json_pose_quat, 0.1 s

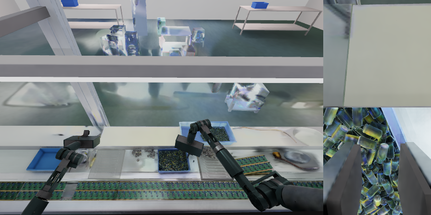R 521 -169 66, 1 0 -100, -41 -91 0, 18. L 606 416 152, 75 2 -66, 0 -100 -3, 80. Base. Camera 106 -2 893, 71 -2 -70, -1 -100 1
{"right": {"position": [0.521, -0.169, 0.066], "rotation": [0.001, -0.978, 0.210, -0.003], "gripper": 0.018}, "left": {"position": [0.606, 0.416, 0.152], "rotation": [0.014, -0.910, 0.007, -0.414], "gripper": 0.080}, "base": [0.000, 0.000, 0.000]}

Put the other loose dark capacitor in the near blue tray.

{"right": {"position": [0.517, -0.178, 0.064], "rotation": [0.001, -0.977, 0.215, -0.002]}}
